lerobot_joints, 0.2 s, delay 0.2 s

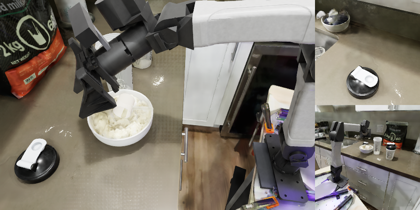R joints -4 104 94 -20 -30 -16, 514 37 153, 78 45 -43, 49 -87 -1, 74. Camera 317 325 493, 8 -66 -75, -99 -13 0
{"j1.pos": -4.3, "j2.pos": 103.6, "j3.pos": 94.1, "j4.pos": -20.2, "j5.pos": -30.2, "j6.pos": -15.7, "grip.pos": 100}

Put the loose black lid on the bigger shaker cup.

{"j1.pos": -5.0, "j2.pos": 112.1, "j3.pos": 93.4, "j4.pos": -13.3, "j5.pos": -35.9, "j6.pos": -19.0, "grip.pos": 100}
